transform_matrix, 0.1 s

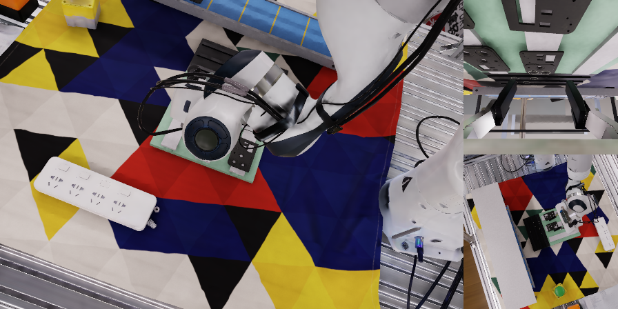R 440 -96 54, 2 -75 -66, 100 3 -1, 65. Camera 399 423 743, -1 -49 -87, -94 -30 18
matrix: -0.026 0.999 0.023 0.440 0.659 0.034 -0.751 -0.096 -0.751 -0.005 -0.660 0.054; gripper: 0.065

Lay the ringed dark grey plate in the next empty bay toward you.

matrix: -0.020 1.000 0.023 0.440 0.668 0.030 -0.744 -0.096 -0.744 0.000 -0.668 0.055; gripper: 0.066
